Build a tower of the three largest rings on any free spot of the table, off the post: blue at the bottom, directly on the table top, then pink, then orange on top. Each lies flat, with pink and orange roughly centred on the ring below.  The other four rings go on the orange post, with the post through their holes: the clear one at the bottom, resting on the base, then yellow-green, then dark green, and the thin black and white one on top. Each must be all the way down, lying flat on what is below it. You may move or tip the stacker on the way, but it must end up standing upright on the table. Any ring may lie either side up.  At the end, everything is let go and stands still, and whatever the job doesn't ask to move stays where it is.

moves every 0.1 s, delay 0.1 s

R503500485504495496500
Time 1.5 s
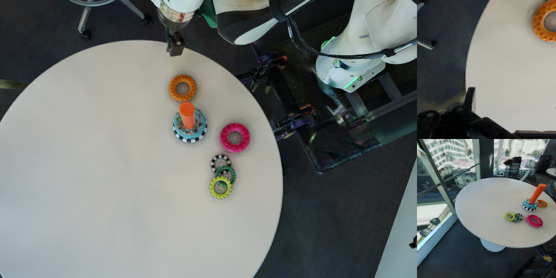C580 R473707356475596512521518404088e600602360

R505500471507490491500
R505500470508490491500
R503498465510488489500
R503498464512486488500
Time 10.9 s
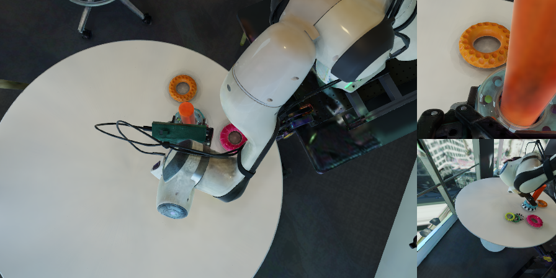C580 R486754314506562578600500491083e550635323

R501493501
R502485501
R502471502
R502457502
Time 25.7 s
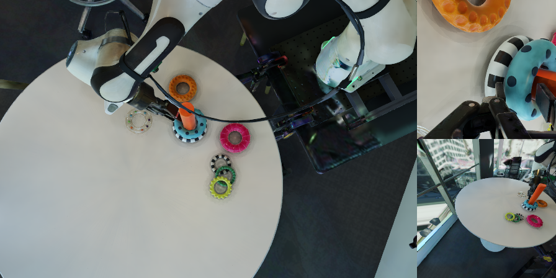C580 R477757314566571475566429475036e531648360

R498500499500499500464
R499500499500500500468
R500501500500500499475
R500501501500500499475
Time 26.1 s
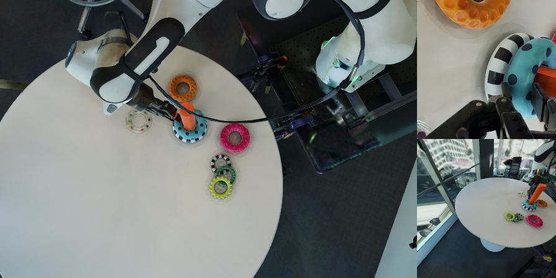C580 R477757314566571476567430475026e531648360

R500501501500500499475
hold
hold
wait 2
R500493500
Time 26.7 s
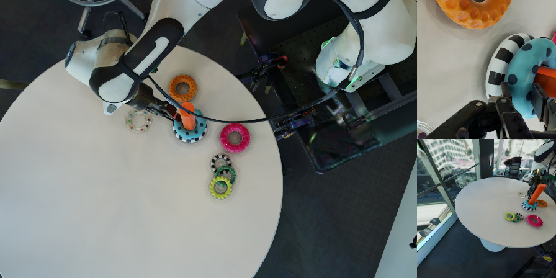C580 R477757314567571475566429476026e531649360

R500485500
R500471500
R501458499
R502447499
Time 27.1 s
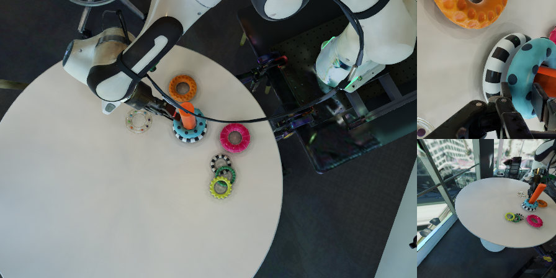C580 R476753314567570475566428476026e531647359

R503440499
R504437499
R504438499
R505439499
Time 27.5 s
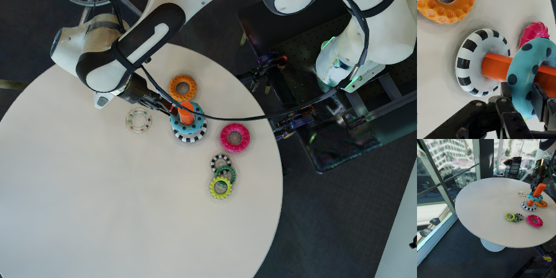C580 R475737314567570476567429477026e534641359

R505440499
R505438499
R505436499
R500439508501506500490
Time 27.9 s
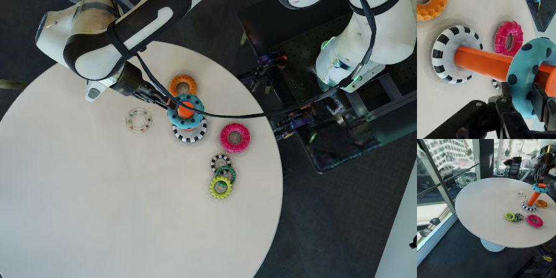C580 R476720313567570476567429478026e538636359

R495444517501510500490
R488463530501515500490
R484481538500519499490
R485495538500519499490
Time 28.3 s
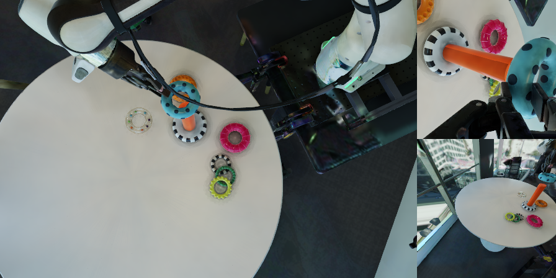C580 R472707320563571470565430471026e541633362

R485508537500521498490
R485517533501522499490
R486520525501520499490
R488528523501520500490
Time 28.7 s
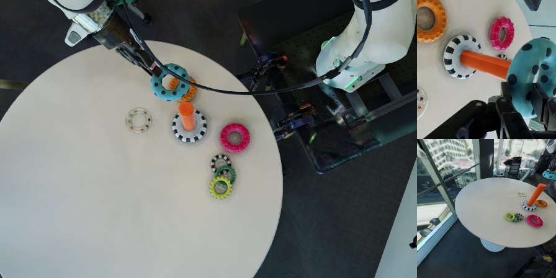C580 R466709332558570458558429460026e541633368

R488533522501520500490
R489533521501520500490
R489535522501521499490
R489535523501521499490
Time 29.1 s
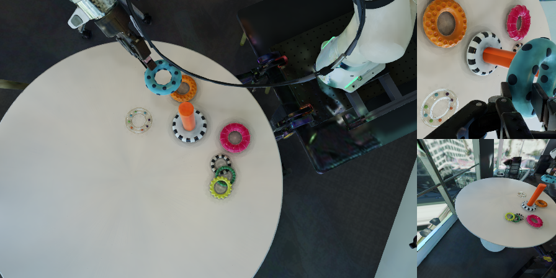C580 R462718339550570449550429451026e541634372

R490534522501520499490
R489534523501521500490
R489535524501522500490
R490533523501521499490
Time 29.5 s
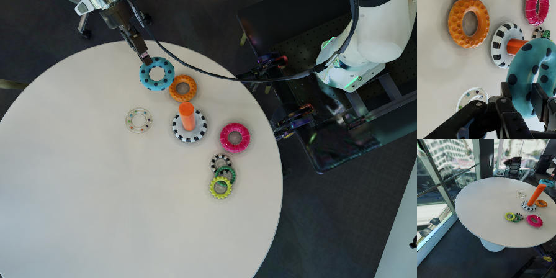C580 R457729347539570441540429442026e541636377

R490534524501521499490
R489535524501521499490
R489533522501520499490
R490535522501520499490
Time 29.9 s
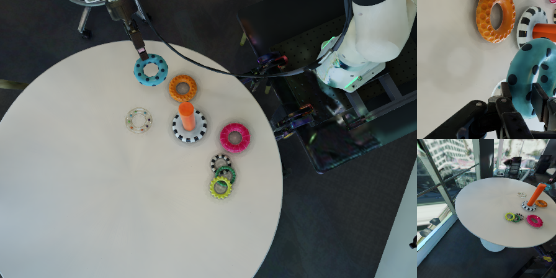C580 R453739355528570435529429436026e540638380

R490536522501520499490
R490536521501519499490
R494527515501515499490
R497525509501511499490
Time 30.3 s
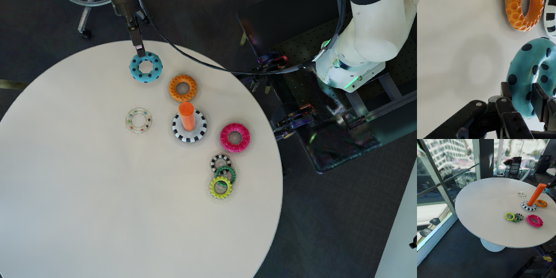C580 R449749362518570431519429432026e539641383

R499522504501508499490
R500521501501506499490
R501520500501505499490
R501518500500505499490
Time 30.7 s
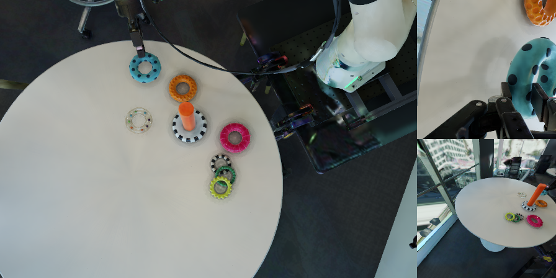C580 R449755363515571431516429431026e538644385

R501515500500505499490
R501512501500504500490
R500511502501504500490
R500510502501504500490
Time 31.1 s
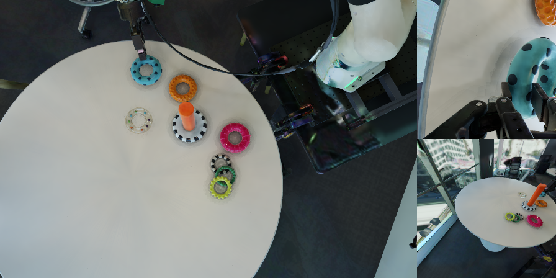C580 R449759363515570430514429431026e537646385

R500510502501504500490
R500508502500503500490
R500506501500503500490
R500503501
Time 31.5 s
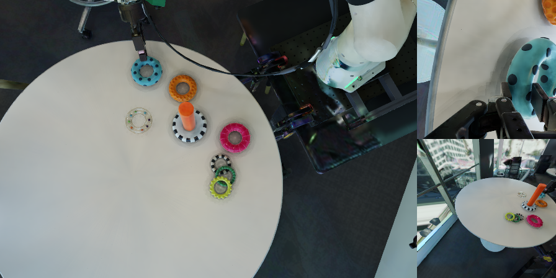C580 R449761363514570430513429431026e537647385

R499502501
R499501502
R499501502
hold
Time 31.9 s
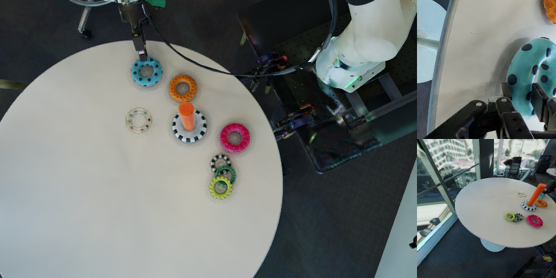C580 R449761364513571430513429431026e536647386

hold
R502500498
R502500496
R502499497
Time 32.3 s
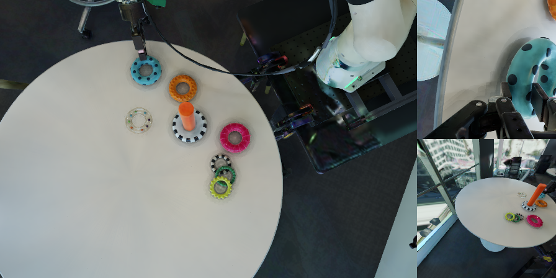C580 R448762364512571430512429431026e537647386

R502498498
R501498499
R501498500
R501498501
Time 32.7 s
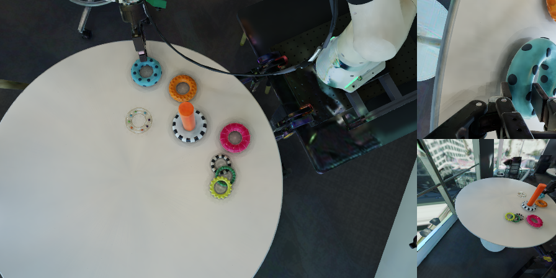C580 R449762364512570430512429431026e537647386

R501498501
R501498501501500500515
R501498500501500500515
R501499500501500500515
R501500500500500500507
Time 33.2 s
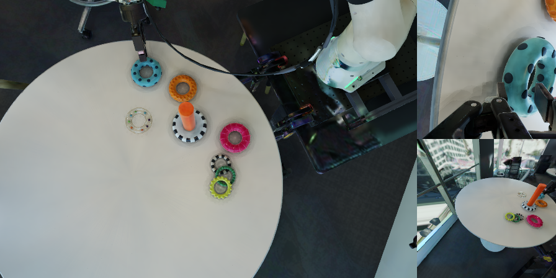C580 R449761364512570430512429430041e537646386

hold
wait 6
R499494505
R498488509
R498474515500499500500
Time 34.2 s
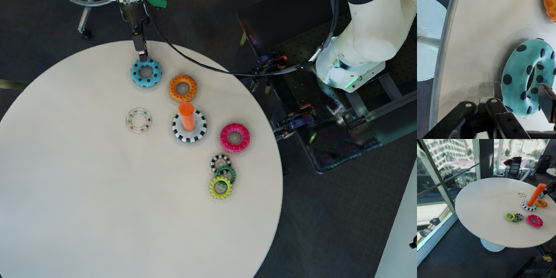C580 R449761364512571430511429430041e538645386

R499461518500498500500
R512462505503493502510
R524469492505488504510
R532480482506485504507
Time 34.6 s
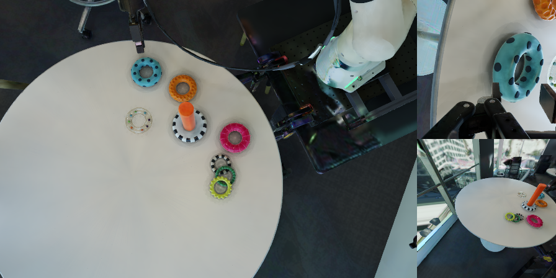C580 R448752368511572431515431430051e541640386

R540488473507483505500
R543493470509482507500
R541496473509483507500
R542495473509483508500
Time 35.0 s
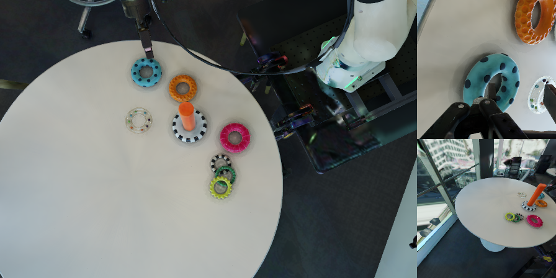C580 R458749359517576438529436429051e545632381

R543494473509483509500
R540494477509484508500
R541494476509483509500
R541494475509482509500
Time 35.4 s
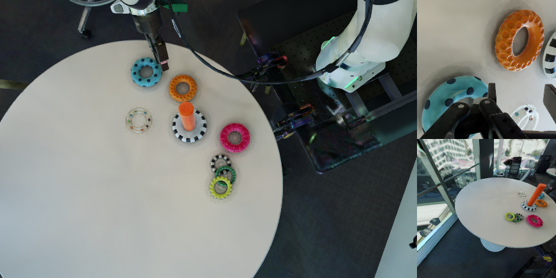C580 R468748350520582446544443430051e552623374

R538495477508483509500
R539495476509483509500
R539496475509483509500
R536496477509484509500
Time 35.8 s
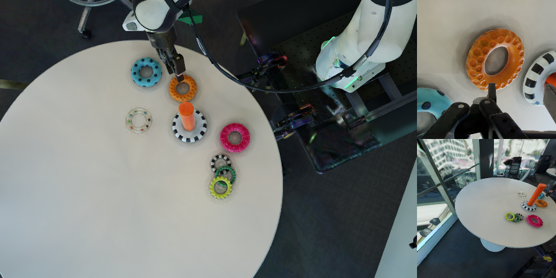C580 R479748341521587455558452434051e559616368

R536495476509483509500
R536495475509482510500
R533495478508483509500
R534495476508483509500
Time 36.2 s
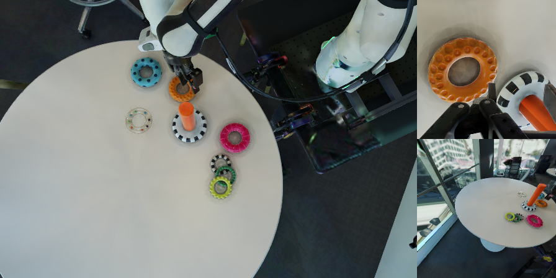C580 R489748333520591464570461440051e567611362

R535495475508482509500
R531495477508483509500
R532496476508482510500
R532497475508482510500
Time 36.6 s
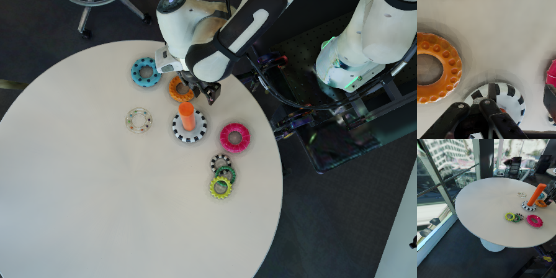C580 R500749325518595474581470449051e575608356

R529498477507483509500
R530500475508483509500
R530502474508482510500
R527502475507484509500
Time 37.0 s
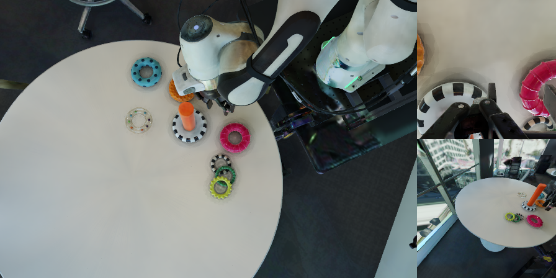C580 R510751317515597483590480461051e582606352

R528503474507484509500
R526503474507485509500
R524503474507485509500
R516501480506489507500
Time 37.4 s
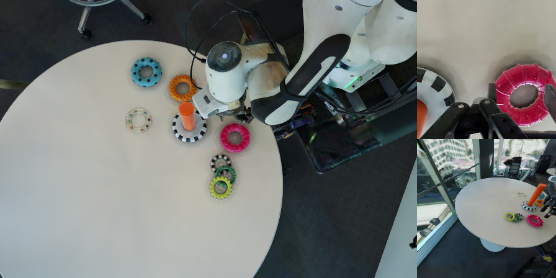C580 R519754310509599491596489475051e587605349

R513499482505491506500
R509498484504492505500
R507498484503493505500
R506498484503493505500
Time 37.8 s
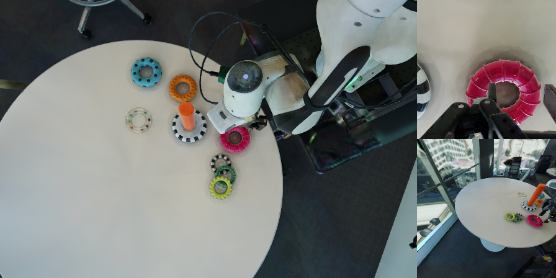C580 R525755306506600496598494483051e589604347

R505498485502494504500
R504497486502495504500
R503497487502496504500
R502497487502496504500
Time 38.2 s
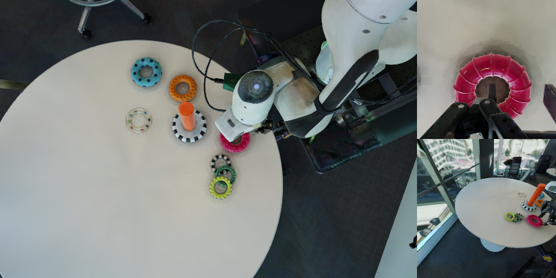C580 R527756304503600499599497487051e590604346

R503497487501496504500
R501496488501496503500
R499496490501497502500
R497495491
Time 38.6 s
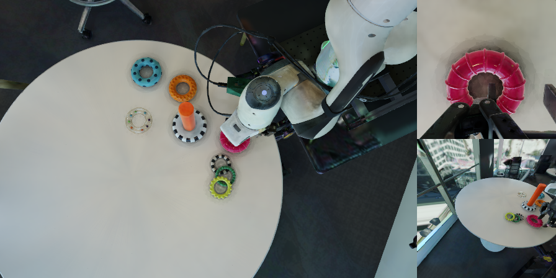C580 R529757302502600500599498490051e590604346

R496494491
R496494491
R496494491
R496495492
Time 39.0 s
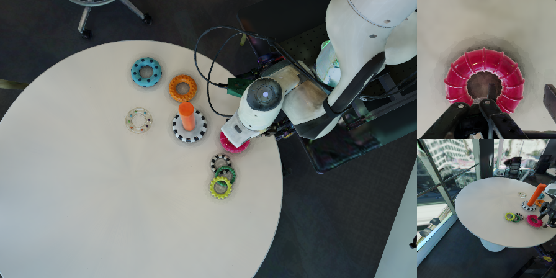C580 R529757302501600500600499491051e590604346

R496495493
R497497496
R498499498
hold
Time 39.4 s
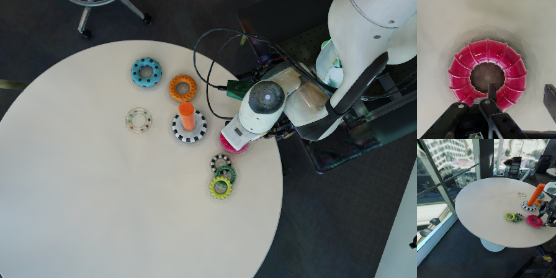C580 R528756300499600500600501491051e591604346

hold
R501501501
R501501501
hold
hold
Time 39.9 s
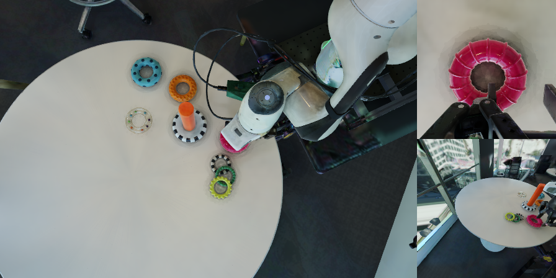C580 R528756300500600500600500491051e591604346

hold
hold
R500509500
R500516500
